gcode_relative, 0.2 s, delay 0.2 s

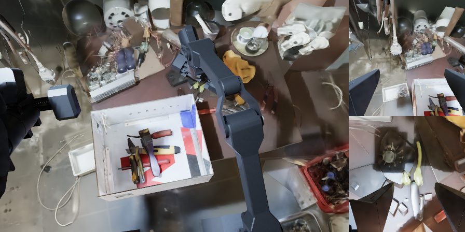R 526 -176 70, 21 -17 -96, -66 -75 -1, 55. L 355 222 391, 78 -1 -63, 1 -100 3, 86. Camera 67 -21 866, 39 -5 -92, -14 -99 0

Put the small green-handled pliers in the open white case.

T1 G91 G1 X-0.3 Y0.8 Z-22.4 A0.4 B-0.1 C1.0 S55.1
